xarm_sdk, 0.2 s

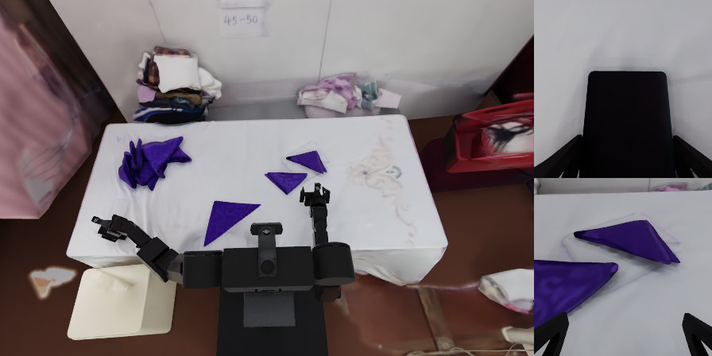R 441 -228 76, 91 0 -42, -1 -100 -2, 94. L 285 768 15, 18 62 -76, 96 -28 0, 72. Camera -160 -12 1343, 47 1 -88, -2 -100 -2
right.set_servo_cartesian([441.3, -228.1, 76.2, -177.6, -65.2, -2.5])
right.set_gripper_position(803)
left.set_servo_cartesian([284.9, 767.9, 15.2, 179.9, -40.4, 74.0])
left.set_gripper_position(611)

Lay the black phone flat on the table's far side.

right.set_servo_cartesian([463.1, -225.6, 82.6, -180.0, -61.9, 1.8])
right.set_gripper_position(743)
left.set_servo_cartesian([293.3, 755.4, 44.8, 179.6, -42.3, 72.1])
left.set_gripper_position(507)
